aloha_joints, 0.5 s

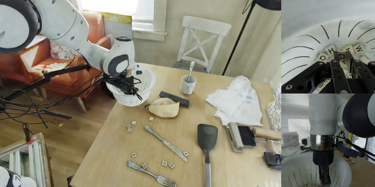R joints 20 33 3 -112 -1 144 -2, 568 235 58, -1 1 -100, -43 90 2, 17. Camera 328 -348 688, 35 63 -70, 87 -50 -2
[0.342, 0.584, 0.044, -1.948, -0.026, 2.511, -0.027, 0.19]

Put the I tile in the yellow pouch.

[0.342, 0.603, 0.041, -1.912, -0.056, 2.498, -0.004, 0.34]
